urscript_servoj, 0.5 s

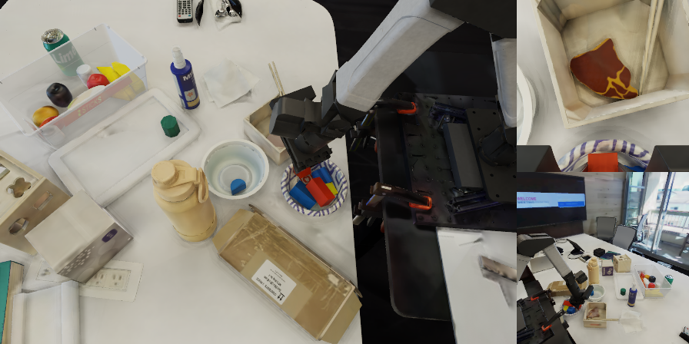R joints -2 126 55 -6 15 57, 343 -18 48, 21 -26 -94, -86 -51 -4, 26. Camera 424 341 723, 3 -45 -89, -100 -7 0
servoj([-0.0262, 2.2075, 0.9624, -0.1043, 0.2597, 0.9912])
rq_move(165)

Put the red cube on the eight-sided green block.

servoj([-0.0272, 2.0286, 0.9742, -0.2795, 0.2571, 0.9905])
rq_move(204)
